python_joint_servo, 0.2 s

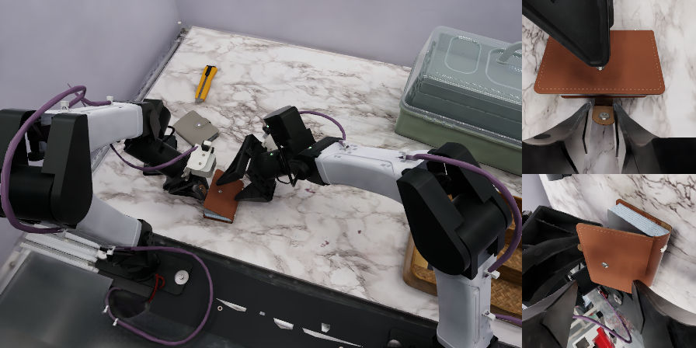R joints 54 121 81 -6 -31 64, 205 177 68, -8 78 -62, 1 -62 -78, 56. L joints 11 80 38 -56 48 101, 191 244 40, 5 -74 -67, -100 -8 1, 20. Camera -119 0 714, 49 16 -85, 30 -95 -1
right.servo_j([0.951, 2.118, 1.408, -0.102, -0.537, 1.112])
right.gripper.move(0.056)
left.servo_j([0.190, 1.401, 0.665, -0.972, 0.840, 1.760])
left.gripper.move(0.020)

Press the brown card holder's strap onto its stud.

right.servo_j([0.961, 2.098, 1.427, -0.078, -0.541, 1.130])
left.gripper.move(0.011)
